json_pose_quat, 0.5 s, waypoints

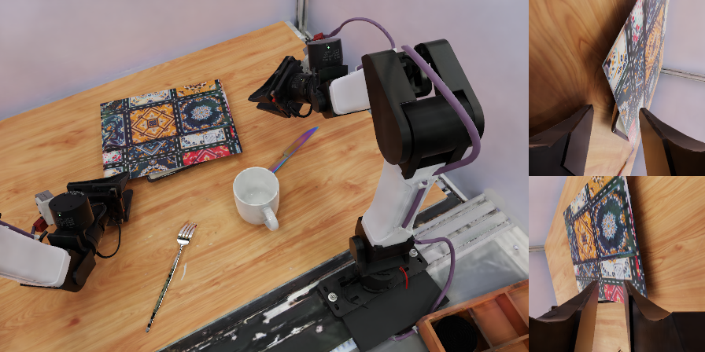R 412 -288 114, 83 32 -46, -27 -50 -83, 26. L 402 42 32, 86 -33 -38, 32 -23 92, 45. Camera -147 -38 721, 51 -23 -83, -46 -89 -4
{"right": {"position": [0.412, -0.288, 0.114], "rotation": [0.366, -0.782, 0.343, -0.369], "gripper": 0.026}, "left": {"position": [0.402, 0.042, 0.032], "rotation": [0.441, 0.706, 0.439, 0.337], "gripper": 0.045}}

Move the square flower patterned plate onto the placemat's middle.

{"right": {"position": [0.412, -0.289, 0.113], "rotation": [0.365, -0.782, 0.347, -0.366], "gripper": 0.025}, "left": {"position": [0.446, 0.015, 0.034], "rotation": [0.438, 0.636, 0.482, 0.413]}}
